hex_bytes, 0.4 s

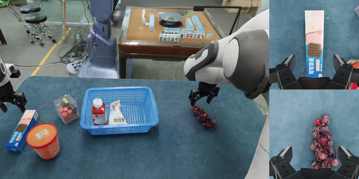R 335 673 669, -1 100 -1, 95 2 30, 79. L -508 617 564, 0 100 -1, 100 0 -1, 66. Camera 771, 1 66 75, 100 -2 0

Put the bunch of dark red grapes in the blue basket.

7DE8668A27E88088020E9800800800800800800385
